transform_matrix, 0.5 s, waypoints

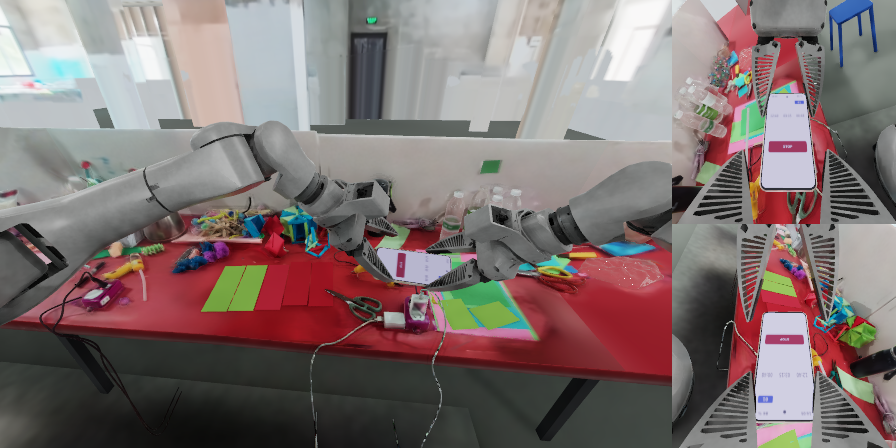R 505 -179 238, 49 51 -71, 87 -20 46, 78. L 518 -87 264, 24 -65 -73, -87 19 -46, 99. Base. Camera 42 26 612, 87 0 -49, 0 -100 -1
right matrix: -0.094 0.868 0.488 0.505 0.834 -0.198 0.514 -0.179 0.543 0.456 -0.705 0.238; gripper: 0.078
left matrix: -0.437 -0.867 0.239 0.518 -0.739 0.195 -0.645 -0.087 0.513 -0.458 -0.726 0.264; gripper: 0.099
base: 0.000 0.000 0.000

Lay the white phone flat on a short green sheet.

right matrix: 0.182 0.814 0.552 0.520 0.686 -0.507 0.521 -0.229 0.704 0.284 -0.651 0.238; gripper: 0.037
left matrix: -0.436 -0.869 0.234 0.514 -0.739 0.197 -0.644 -0.086 0.514 -0.453 -0.728 0.265; gripper: 0.100
